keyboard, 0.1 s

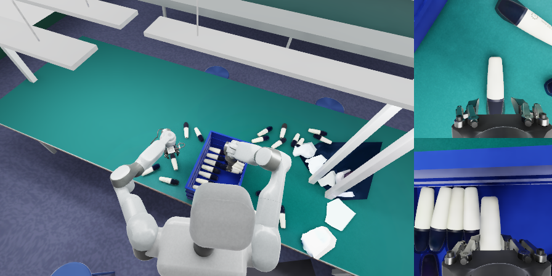R 192 1362 645, 3 100 8, -34 8 -94, 34. L -202 1367 736, 2 100 8, -94 5 -33, 59. Camera 1444, 2 83 55, 100 -3 0

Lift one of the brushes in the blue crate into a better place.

R> d2 f2 s1 x14 L> f8 e1 x1
